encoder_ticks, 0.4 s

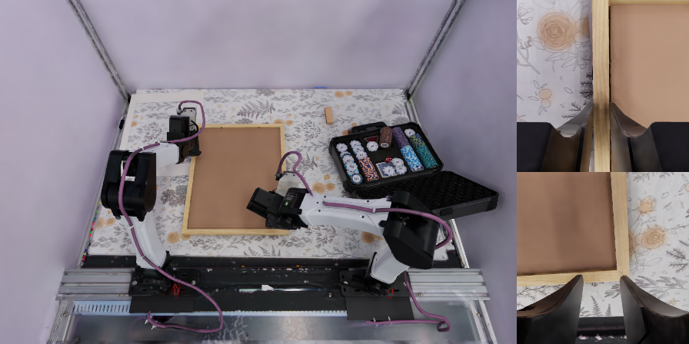R joints 65 93 61 -45 27 68, 175 -35 71, 51 0 -86, -9 -99 -5, 38. L joints -6 111 63 3 -3 -4, 469 267 30, 71 -2 -70, -1 -100 1, 16. Camera -176 8 954, 50 2 -86, 1 -100 -2
2788,3103,2744,1535,2354,2824,38,1981,3308,2761,2081,2013,2000,16

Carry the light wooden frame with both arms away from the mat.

2792,3131,2750,1544,2361,2821,38,1997,3298,2756,2054,2030,2027,0
